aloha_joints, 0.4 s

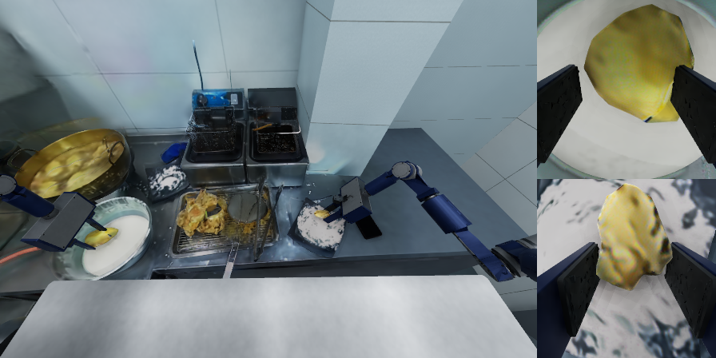R joints -63 55 64 -84 72 87 -54, 478 -243 51, -1 52 -85, 95 -25 -17, 44. L joints -1 8 18 -89 90 -73 84, 379 609 86, 0 0 -100, 100 -2 0, 60. Torso joints 670. Base. Head 0 50. Camera 118 1 713, 64 -1 -77, -1 -100 0
[-0.013, 0.145, 0.309, -1.551, 1.567, -1.276, 1.466, 0.70, -1.097, 0.957, 1.115, -1.469, 1.250, 1.522, -0.947, 0.51, 0.670, 0.000, 0.000, 0.000, -0.001, 0.870]

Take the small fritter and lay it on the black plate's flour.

[0.000, 0.151, 0.318, -1.547, 1.567, -1.255, 1.466, 0.65, -1.103, 0.964, 1.112, -1.455, 1.243, 1.511, -0.959, 0.49, 0.670, 0.000, 0.000, 0.000, 0.000, 0.868]
